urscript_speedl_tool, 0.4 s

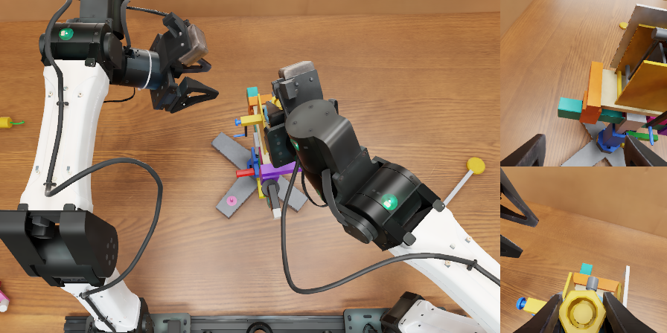R 47 568 302, -34 49 80, 92 0 39, 29. L -70 613 372, 82 55 16, 25 -10 -96, 54. Camera 913, 0 94 34, 100 0 0

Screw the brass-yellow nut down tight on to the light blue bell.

speedl(in_tool([0.000, -0.001, 0.000, -0.31, 0.01, 0.18]), a=5) # right
rq_move(255) # right
speedl(in_tool([0.000, 0.000, 0.000, 0.00, 0.00, 0.00]), a=5) # left
rq_move(115) # left
